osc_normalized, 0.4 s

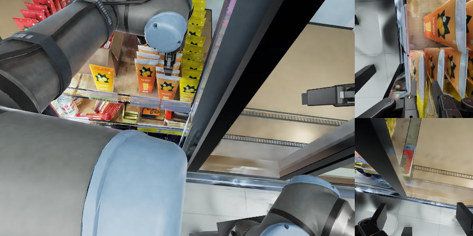R 262 -314 675, 47 -3 -88, -2 -100 2, 87. L 547 -65 428, 0 0 -100, 97 -25 0, 22. Camera 76 35 1007, 44 -16 -88, -14 -98 11

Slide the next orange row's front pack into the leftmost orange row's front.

[0.000, 0.000, 0.000, 0.000, 0.000, 0.000, -1.00, -0.009, -0.002, -0.091, -0.010, -0.001, 0.014, 0.51]
